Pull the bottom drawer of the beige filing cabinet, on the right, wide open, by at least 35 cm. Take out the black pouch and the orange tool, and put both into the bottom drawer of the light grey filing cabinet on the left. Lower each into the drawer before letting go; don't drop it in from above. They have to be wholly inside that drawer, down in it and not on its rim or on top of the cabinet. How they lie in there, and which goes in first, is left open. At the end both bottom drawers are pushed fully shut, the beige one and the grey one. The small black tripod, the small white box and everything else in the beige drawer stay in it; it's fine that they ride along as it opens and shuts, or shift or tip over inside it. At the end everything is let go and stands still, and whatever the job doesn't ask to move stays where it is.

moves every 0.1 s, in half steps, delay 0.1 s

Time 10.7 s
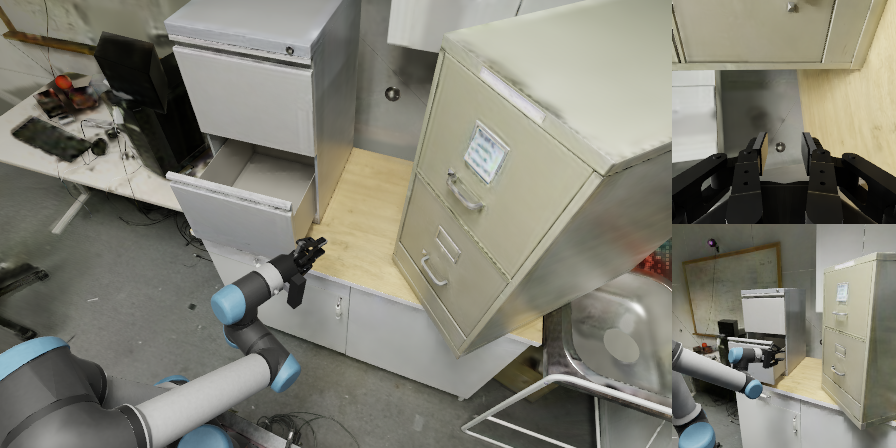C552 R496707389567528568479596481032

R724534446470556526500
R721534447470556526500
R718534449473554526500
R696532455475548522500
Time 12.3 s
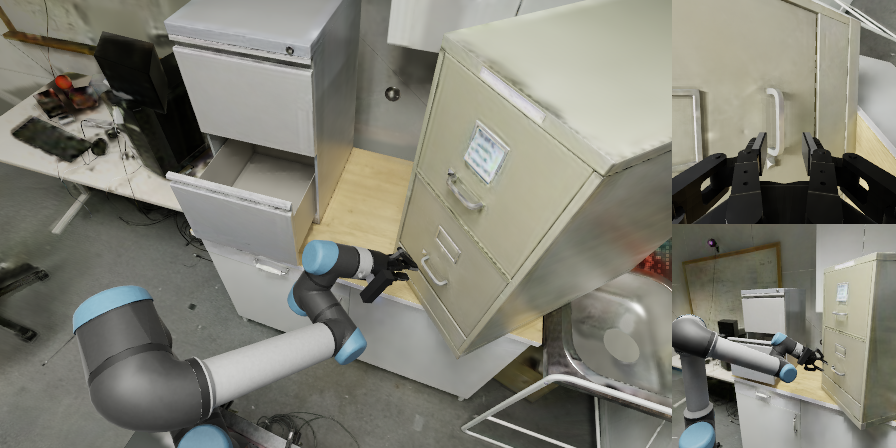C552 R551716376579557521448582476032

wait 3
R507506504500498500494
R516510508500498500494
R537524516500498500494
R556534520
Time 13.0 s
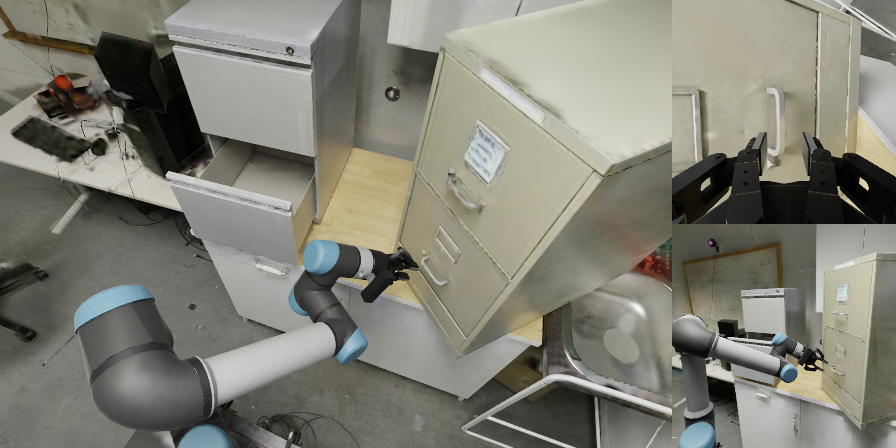C552 R551716377579557521448582475030

R565538520
R567540520
R564538518
R558536516
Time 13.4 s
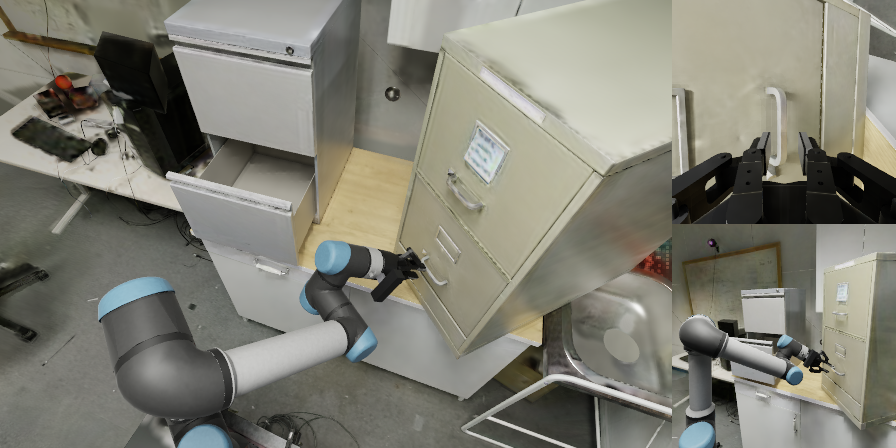C552 R558721379579557521448582475026

R548530513
R541526509
R529518506
R520512502
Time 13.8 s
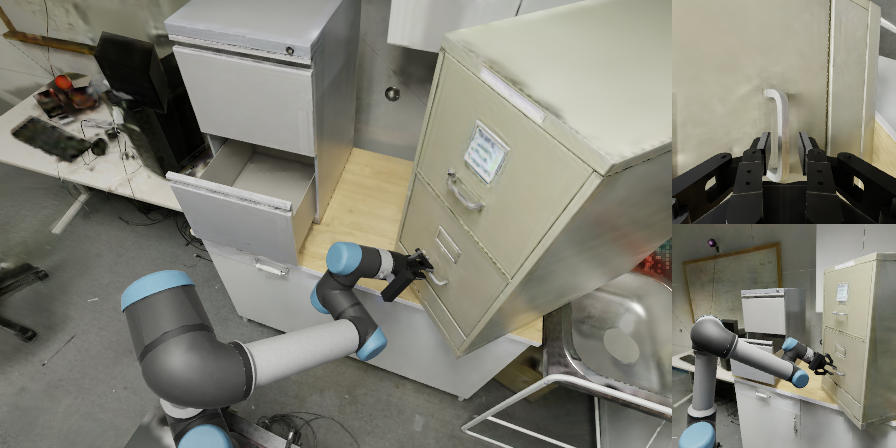C552 R564725381579557521448582475026

R512506500
R507502500
R505500499501500498474
R504500498501500498474
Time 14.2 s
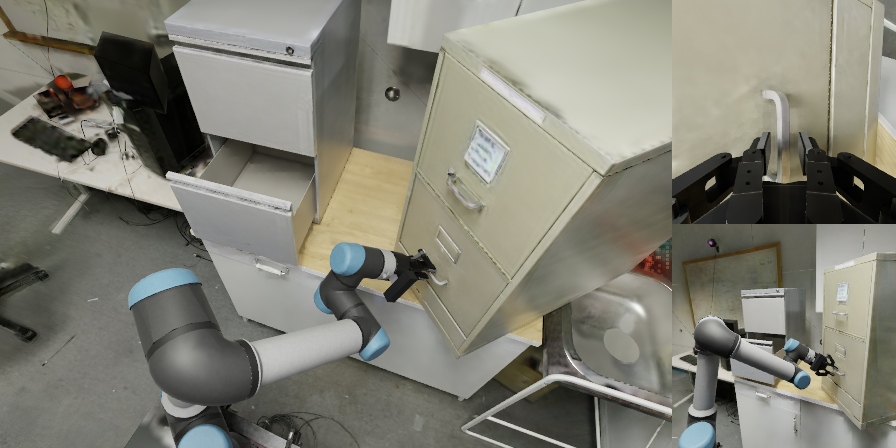C552 R566726382579557521448582475026

R503500499501500498474
hold
R500500500500500500487
R500500500500500500488
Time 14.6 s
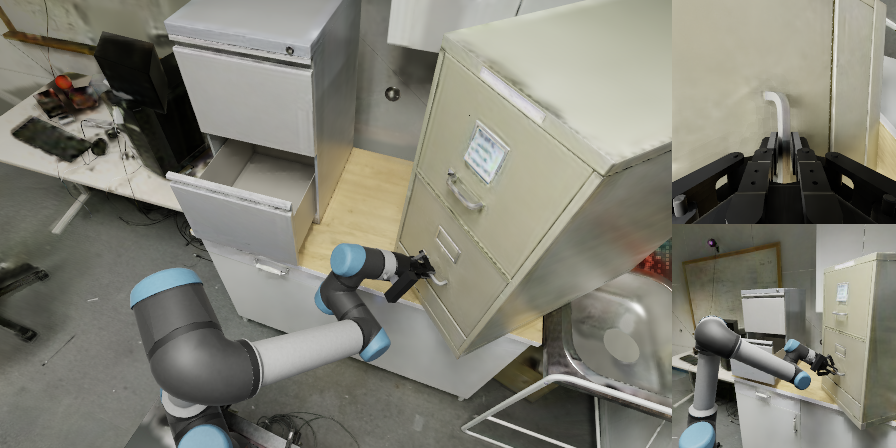C552 R566726381579557522448582476012

R500500500500500500488
R500500500500500500488
hold
R487500494
R474500489
R438500472
R403500455
R365500437
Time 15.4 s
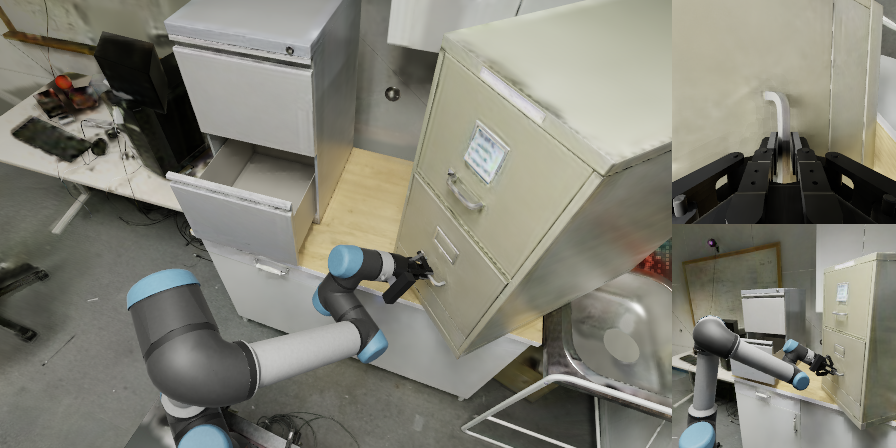C552 R564726380580556522448582476012

R339500426
R323500418
R314500413
R314500413
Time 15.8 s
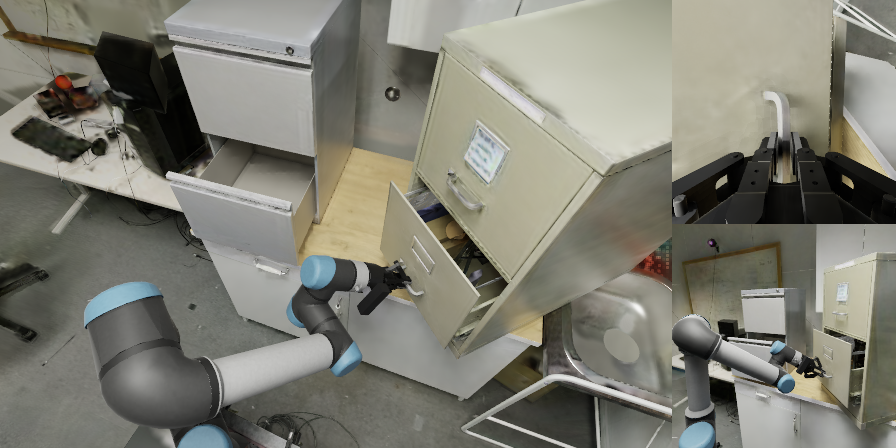C552 R547726373579557522448582476012

R316500414
R321502417
R325502418
R329502420
